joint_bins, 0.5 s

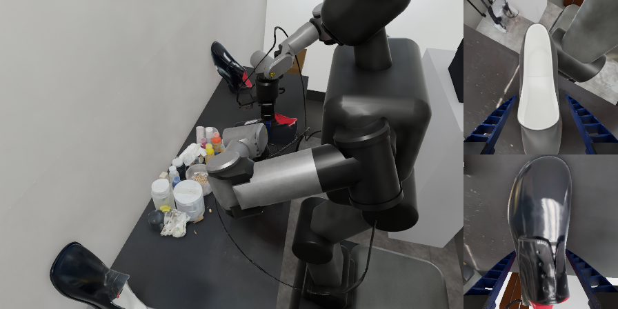R joints -41 -78 59 -110 105 -71 124, 265 -325 51, -8 -1 -100, 17 -99 0, 102. L joints -71 29 -85 -98 -94 -63 -23, 187 -41 42, -34 -21 -92, -54 84 1, 102. Camera 122 687 922, 20 -67 -71, -96 -29 0

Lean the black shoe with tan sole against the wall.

121 128 142 131 128 136 130 153 130 126 127 130 124 130 127 153
